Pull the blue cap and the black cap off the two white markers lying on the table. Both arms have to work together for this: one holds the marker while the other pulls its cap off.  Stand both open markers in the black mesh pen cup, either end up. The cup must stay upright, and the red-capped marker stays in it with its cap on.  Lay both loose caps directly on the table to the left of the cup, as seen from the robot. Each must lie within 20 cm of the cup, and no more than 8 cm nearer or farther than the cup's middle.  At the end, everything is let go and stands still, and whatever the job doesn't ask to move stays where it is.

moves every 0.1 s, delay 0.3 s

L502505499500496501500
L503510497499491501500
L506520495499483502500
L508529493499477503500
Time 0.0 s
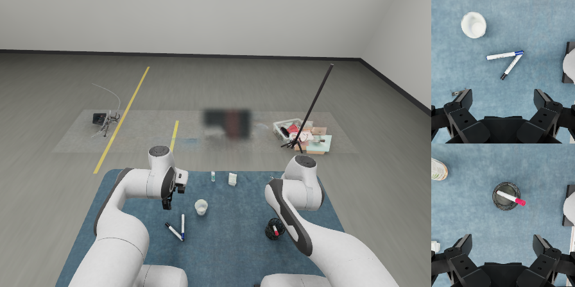C545 R581706351499600499495499400085e578621233 L457706355499600497498497400085e453619239

L510536491499473503500
L511539490499472503500
L510539490499471504494
L510538491499470504494
L510537491500470504491
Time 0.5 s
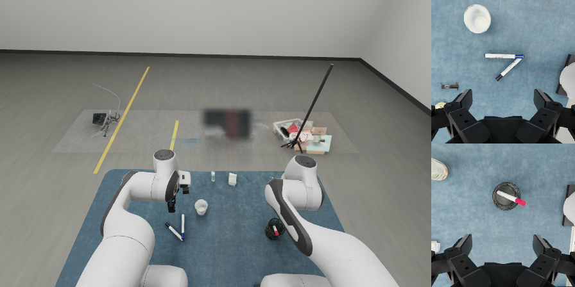C545 R581706351499600499495499400085e578621233 L459713353496600495522496402085e455619240

L510537491500470504495
L509538491500470504492
L508538491500470504495
L508538491501470504493
L508538491501470504500
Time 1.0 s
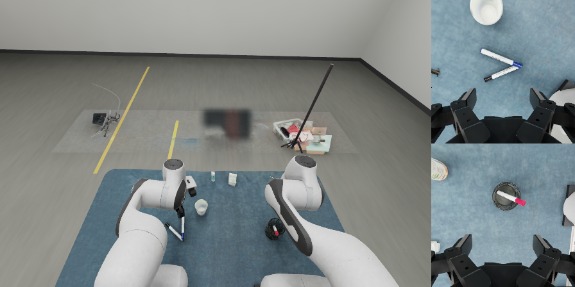C545 R581706351499600499495499400085e578621233 L463724350493599492554497416073e460617244

L507538491501471505493
L507538491501471505495
L506538491501470505492
L506539491501470505495
L505539491501470505493
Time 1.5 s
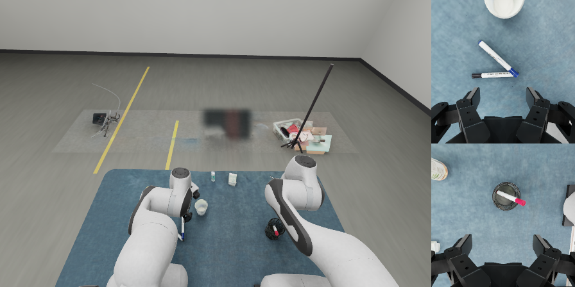C545 R581706351499600499495499400085e578621233 L466736347490599490580502440061e464616249

L504539491501470505500
L504539491501471505492
L503538492501472505495
L503530493501479503500
L502527494501481503500
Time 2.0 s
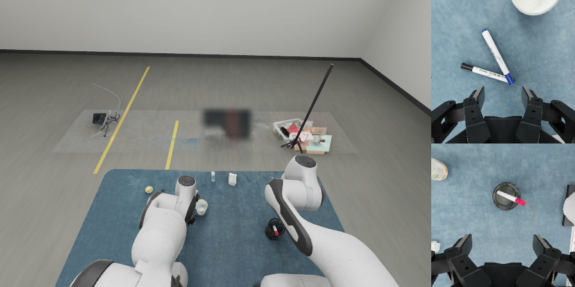C545 R581706351499600499495499400085e578621233 L467749344486598487596510475049e467614259

L500523495501484503500
L499521495501485503500
L498519495501488503500
L498516496501490503500
L497515496501491503500
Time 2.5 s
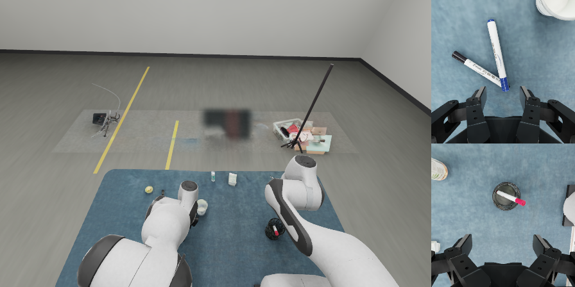C545 R581706351499600499495499400085e578621233 L468757343486598485599513495047e468613268

L497515496501491503500
L497515496501491503500
L498513496501492502500
L498511496501495502500
L498508497500497501500
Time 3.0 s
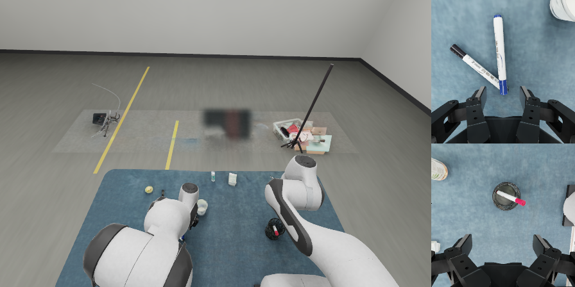C545 R581706351499600499495499400085e578621233 L468761342485598484598516507047e467613274

L498506497
L498505498
L499504498
L499504498
L499503498
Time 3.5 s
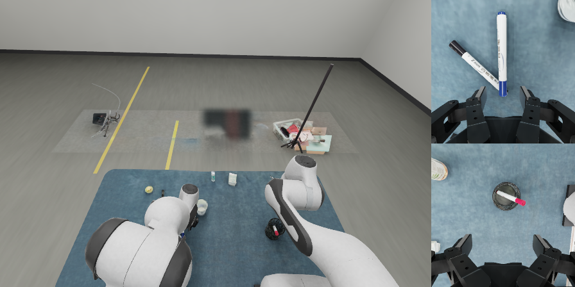C545 R581706351499600499495499400085e578621233 L468762342485597483598517510047e467612276

L499502498
hold
hold
hold
hold
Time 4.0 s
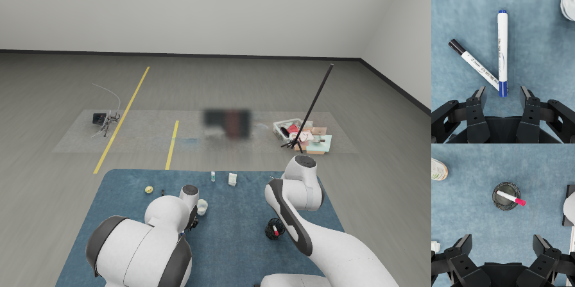C545 R581706351499600499495499400085e578621233 L467763341485597483598517510047e466612278

L498512496
L497524491
L497529487
L499530484
L502524488498499498500
L503517493
L503510497
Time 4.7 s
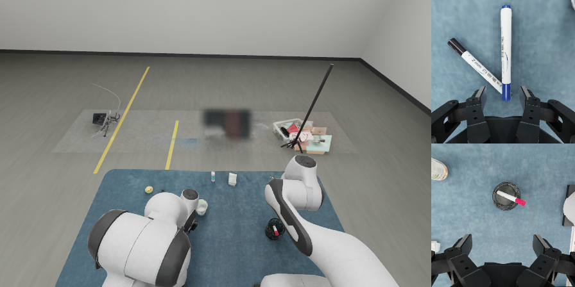C545 R581706351499600499495499400085e578621233 L465770338483597485598519510047e464613284

L503505500
L502501502
L501499503
L500499503
L500499503
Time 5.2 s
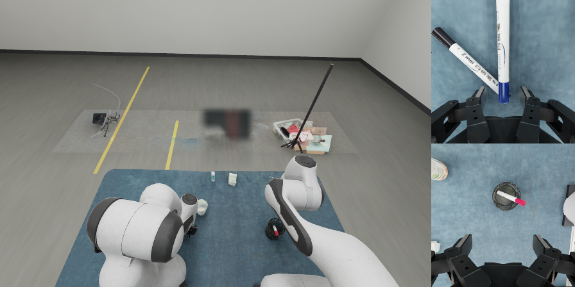C545 R581706351499600499495499400085e578621233 L466774336484597484598518510047e460613291

L500499503500499500460
L500499503500499500460
L500499502500499500460
L500499501500500500465
L500500499499500500475
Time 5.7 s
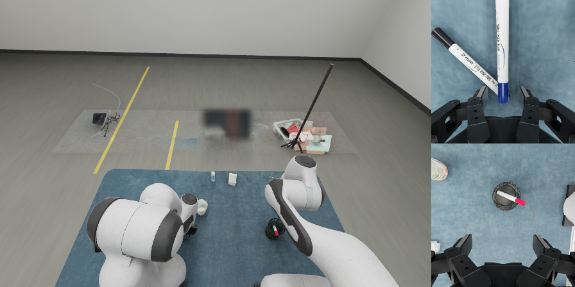C545 R581706351499600499495499400085e578621233 L466774336484597484598518510035e460613291

L500500499499500500484
R498501502500499502500 L500487499499500500485
R496502503499499504500 L500474500499500500485
R494504505499498506492 L499459501500502501485
R492505507498497508492 L497448503502504503490
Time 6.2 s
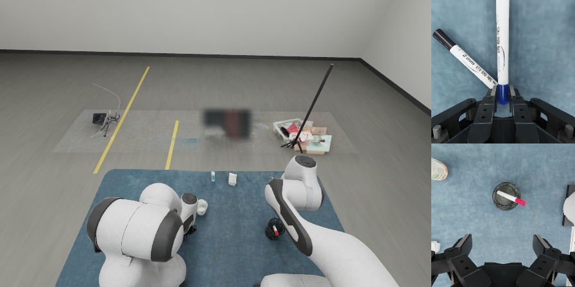C545 R581706351499600499495499400085e578620234 L467773337486598483598516513015e462613286

R491506508498496509495 L495441505503504503490
R492506508498497507500 L494451504503504502490
R490506511498496508500 L498454504504509496490
R488506513498495510500 L502458503503515490490
R486507515498495512492 L510460502503520485490
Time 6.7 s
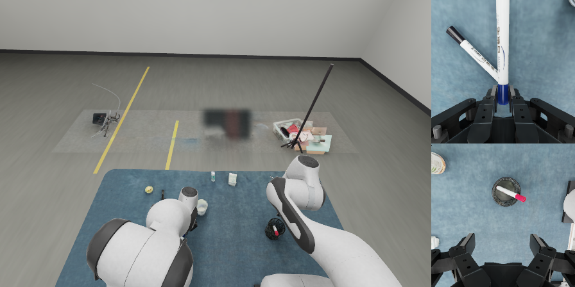C545 R580708351493600498497498400077e579620235 L468760338485597482598517513015e468613271

R486508516497495513492 L516462503504523483490
R486509516497495513490 L525469504505524483490
R486509516497494513500 L532475504505524483490
R486509516498494513492 L537485505506525483490
R486508517498494513500 L539491505506525482490
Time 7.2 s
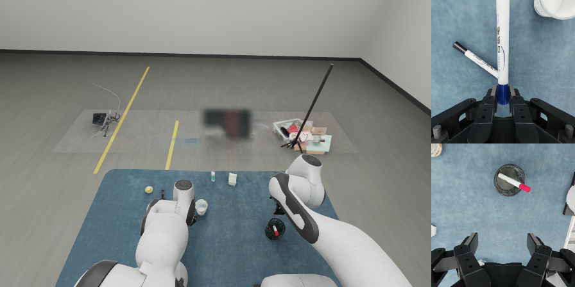C545 R575710354479598495502495400067e582618241 L472747342497599489600502491015e466615254

R487508517498495513493 L540497508507525482490
R487508517498495513500 L540500511509524482490
R487508517498495513493 L540504512510524483490
R487509516498495513500 L539506512510524483490
R487509516499494513493 L539507513511523484490
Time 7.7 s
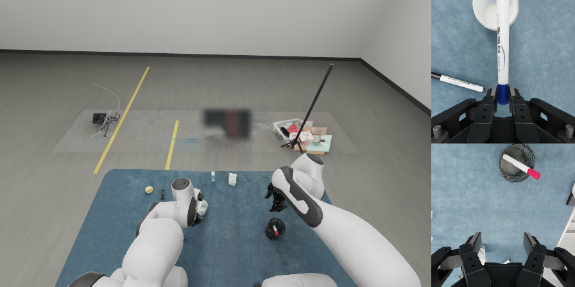C545 R571712357466594492508495400057e584615248 L484744344513599494593486465015e461615252

R487509515499494513500 L539507514511523485490e493493535
R487508515499494513494 L539506516513523485490e497494538
R487508515498495513500 L540506517513523486490
R487508515498495513494 L539506518515522486490
R486508514498494513500 L539507518515522487490
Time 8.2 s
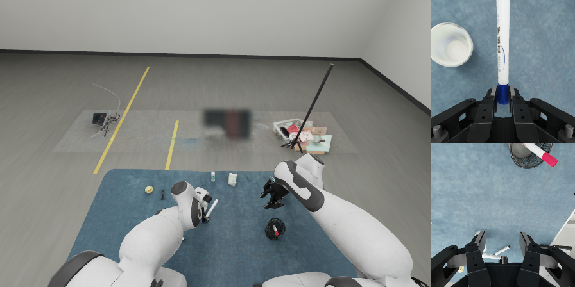C545 R567715361452587490514496401046e586614257 L499745349533594502574475437015e457613261

R486507513498494513495 L538507518516521488490
R486507513498494513500 L537508518517521489490
R487507513498494513500 L537508519519520489490
R488506513498494513500 L535508519518519490490
R491505511498495510500 L525507516515514494490
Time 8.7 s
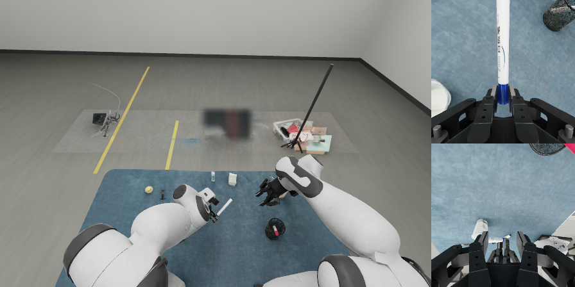C545 R562718364441580488518498402040e586613266 L512746353549587507553477419015e457612271

R493504509499496508500 L521506515513512495490
R494502507499497506500 L518505514512510496490
R494501505499497506500 L517504512512509496490
R495500504499497505500 L516503510510508496490
R495500504499497505500 L514503508509507497490
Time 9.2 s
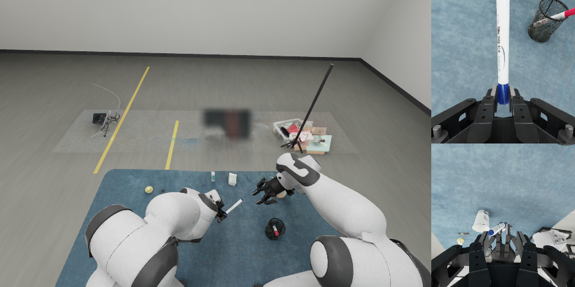C545 R560720367434574486521500402040e585613274 L523747358560579513536488407015e461612281

R496499504499498504500 L512503507508507497490
R497499503499498503500 L512502506507507497490
R497499503499498503500 L512502506507506496490
R497499502499498503500 L513501505507506496490
R497499502498498503500 L510501504505505497490
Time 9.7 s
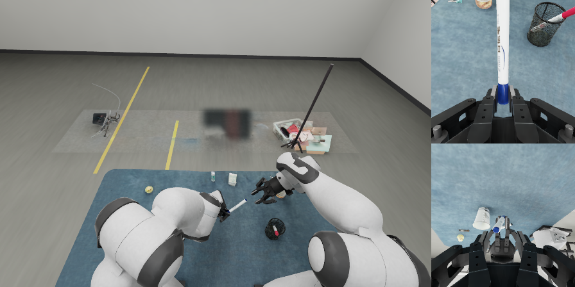C545 R559720368432572486522501402040e585613275 L527748360563577515529495404015e463613285

R498500502498498502500 L507501503504503498490
R499501502 L505500502503502498490
R500501502 L503500501502502498490
L503500501502502498490
L503499501502502498490
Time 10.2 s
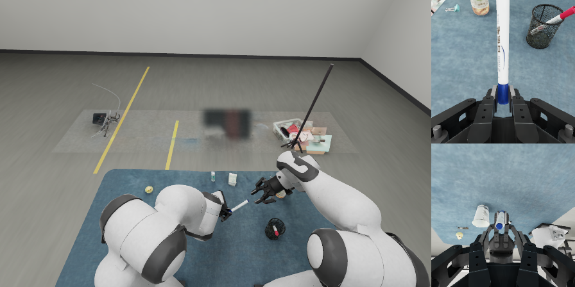C545 R558720368431571483523500403040e585613277 L529749361565575516526499403015e464613288

L502500501
hold
hold
hold
hold
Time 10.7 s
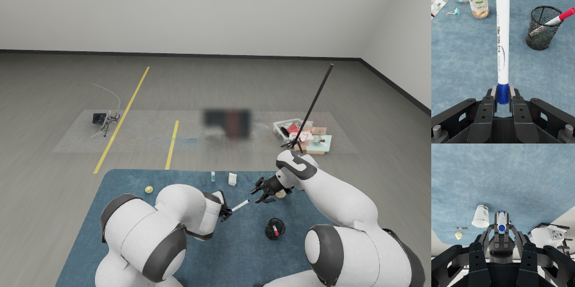C545 R558720369431570483524499403040e585613279 L530748362566573516524500403015e464613288

hold
hold
hold
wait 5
R500501498
R500501498
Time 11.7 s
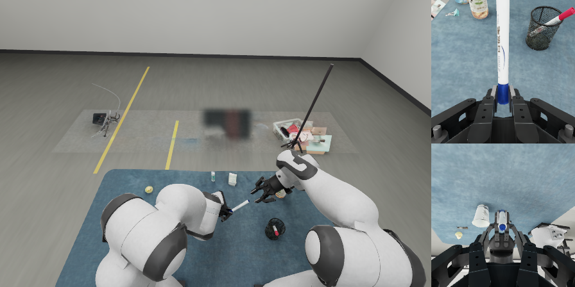C545 R558720369431570483524500403040e585613278 L530749362566573516524500403015e464613288

R500501498
R500501498
hold
hold
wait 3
R492510499
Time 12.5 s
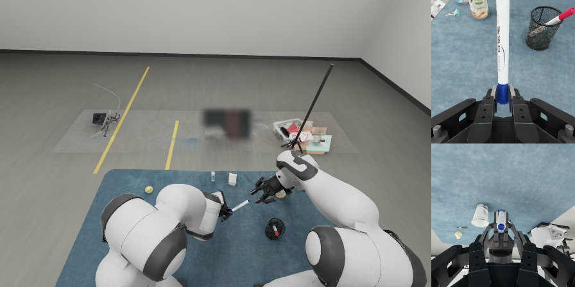C545 R558720368431570483524500403040e584613278 L530749362566573516524500403015e464613288

R484520498500500501500
R477528497500499502500
R473535499
R477532501
R483527503
R490519505
R495512507
R498508508
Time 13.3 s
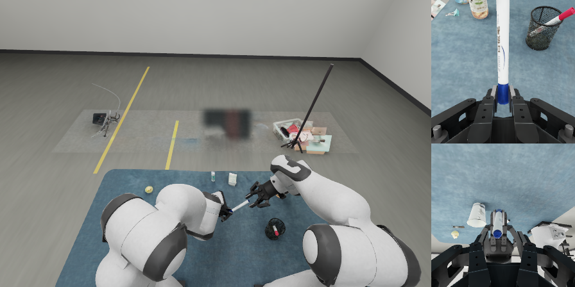C545 R550728365429568481525498403040e583613280 L530749362566573516524500403015e464613288

R498507508
R498507507502500500460
R498507506501499500460
R498506504501499500463
R499504503500499500472
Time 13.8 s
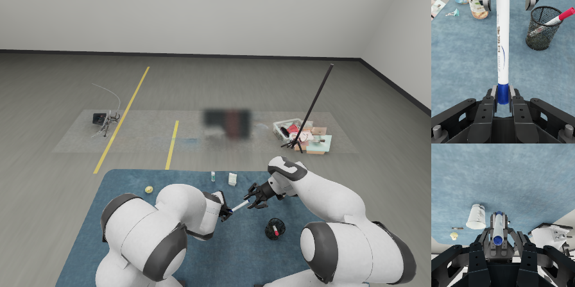C545 R550729366429568482524500403033e583613282 L530749362566573516524500403015e464613288

R500501502500499500481
R500500501499499500486
R502498501499500500486 L498500500
R503497501499500500486 L495503500
R506495501 L491507498
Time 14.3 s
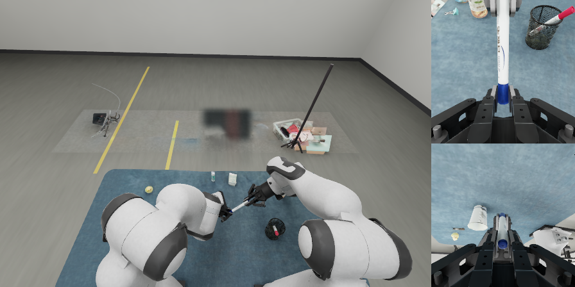C545 R549731366429568482525501403014e582614283 L530749361566573516524500403015e465614289

R508493502 L487511497
R510490502 L483515496
R513488502 L478519495
R516485503 L474523494
R518482503 L470527492500500503490
R522479504 L466531491500500504490
R526476504 L463535490499500506490
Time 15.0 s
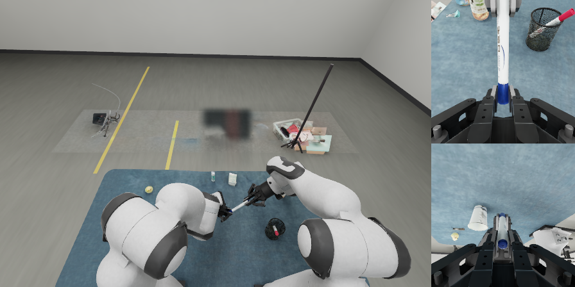C545 R549731367429568482525500403014e582614284 L530749362569570517525499403015e464614290

R532471505499501497490 L470533489498501508490
R533471503499502494490 L488523491498501508490
R534469497497503488490 L511514492498502512490
R535466492496504482490 L525511492497503516490
R538466487495505478490 L536510491496502520490
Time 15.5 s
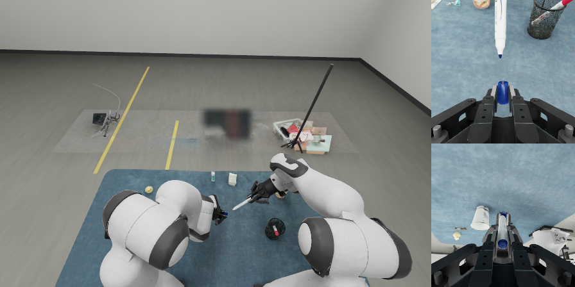C545 R556727370431570483525501403014e583614283 L522757359567573516526498403015e465614292

R540467484496506476490 L541511491495502521490
R541471480497507476490 L541512492495501521490
R542475477498508475490 L539514494495501521490
R543481474499509475490 L534514497495500520490
R530487476500507482490 L526513500497499516490
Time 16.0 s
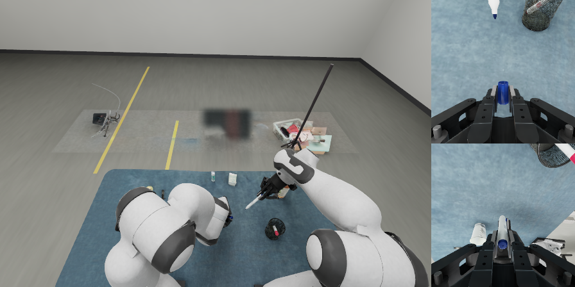C545 R569719369450585481522491403014e585613274 L533758355552585510523498403015e471616294

R527491475500507483490 L525512500498498515490
R521494478501506487490 L519510502500498511490
R523495479501507486490 L520509502500499511490
R522495480502507486490 L519508502500499510490
R522495480502507486490 L519507501500499509490
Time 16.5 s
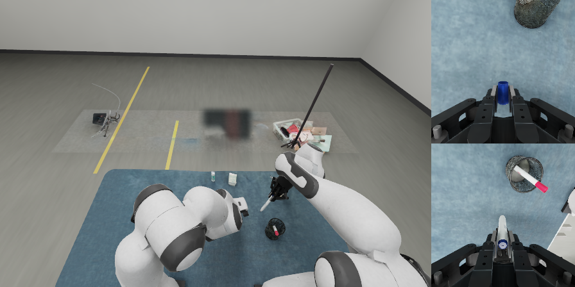C545 R580714364470594482515486402014e585613264 L544761353534594503523495403015e477618296

R520495481502506487490 L519506500499500508490
R517495483502506489490 L516506499499500507490
R515496485503505490490 L514506500499500506490
R515497486503505491490 L513505500499500506490
R515497486503505491490 L512505500499500506490
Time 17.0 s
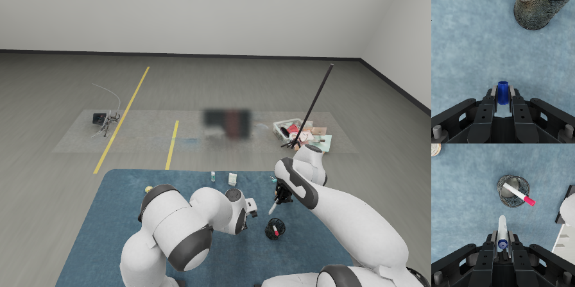C545 R586713360482597483510484402014e584613259 L549762352524597502524497403015e481620296

R515497486503505492490 L512505500499501506490
R513497487502505493490 L511505501499501505490
R510497489502505494490 L509505501500501503490
R508497490502504495490 L506504502
R506497491502504496490 L504504502
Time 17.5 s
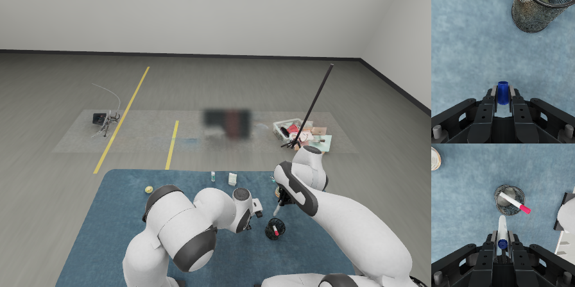C545 R589713358489598484507485401014e584614255 L553763352519598501524496403015e483620296

R506498491502504497490 L503503502
R506498491502504497490 L503503502
R505498492502503497490 L503503501
R503498494502502498490 L503502500
R501498497 L502501500
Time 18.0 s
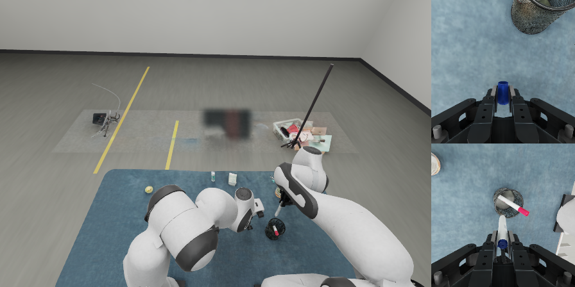C545 R591713357491598485505485401014e583614253 L553763352518598501524496403015e484621297

hold
hold
R500502502
R500502502
R500502502
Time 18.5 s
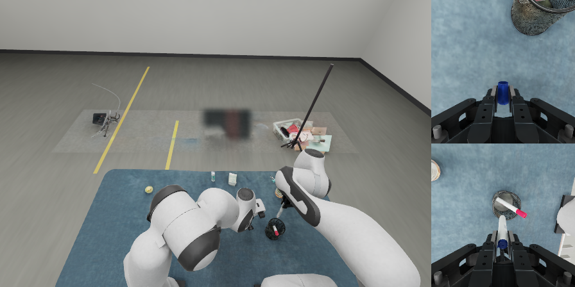C545 R591712355492599487503487401014e583615249 L554764352517599501524497403015e485622297

R500501502
R500501502
R500501502
R500500502
R500500502
R500499502
R500498502
R500498502
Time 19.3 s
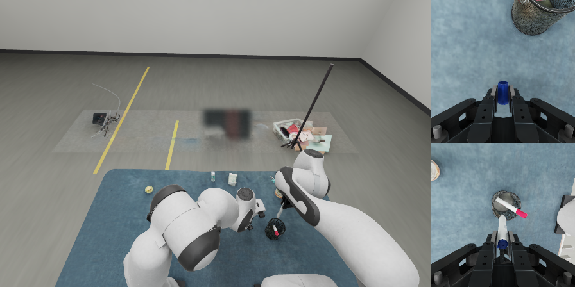C545 R591713355492599487503487401014e583615250 L554764352517599501524497403015e485622297

R500498502
hold
hold
hold
hold
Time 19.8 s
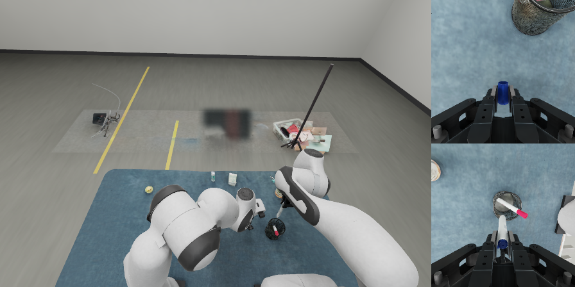C545 R591713356493599487503487401014e583615251 L554764352517599501524497403015e485622297

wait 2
R499508498 L499503499
R498517497 L499507500
R497532495 L500514500
R497545493 L500520500
R497541493 L500520500
R496543491 L501523502
R496544492 L503523504
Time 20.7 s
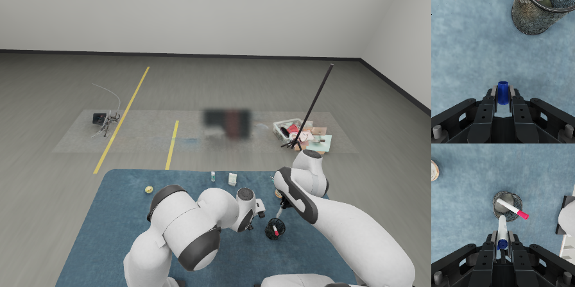C545 R591718356493599486503486401014e583614253 L554765352517599500524496403015e486622298

R497538493 L504521505
R497539492 L505520506
R497536493 L505519506
R497534494 L506517507
R497528494 L506515507
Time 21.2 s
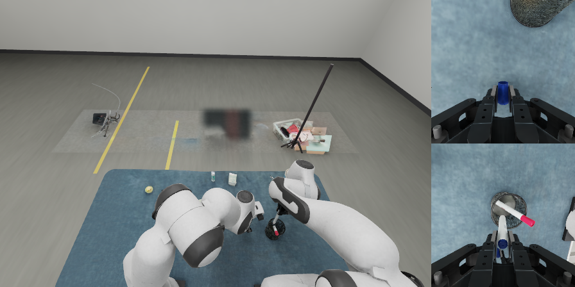C545 R590732354494599485503485401014e583613258 L553770350515599499524496403015e488624300

R497524495 L506514507
R497520496 L506512507
R497518496502500502490 L506511507
R496516496502500503490 L506510507
R496515496502500503490 L506510507
